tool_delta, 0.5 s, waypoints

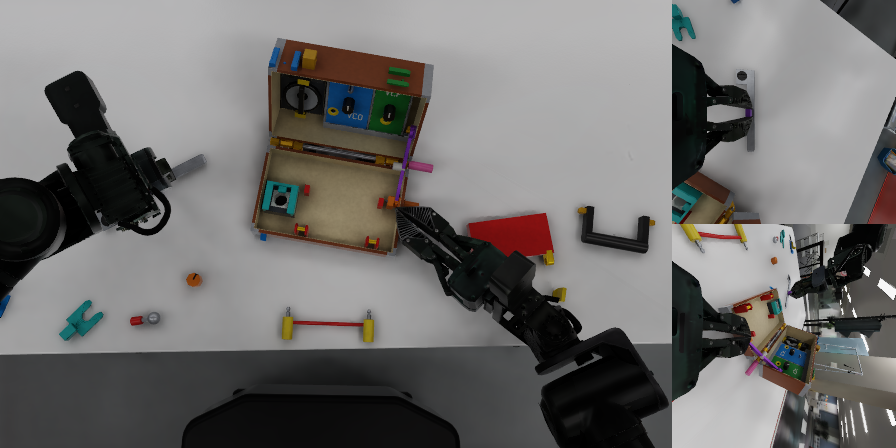R 109 807 156, -67 32 67, 70 -1 71, 0. L -254 819 202, -13 96 23, 88 0 48, 16. Camera 843, 2 98 17, 100 -2 0

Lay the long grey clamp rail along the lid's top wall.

R487498499499496501500 L507531436493515506484
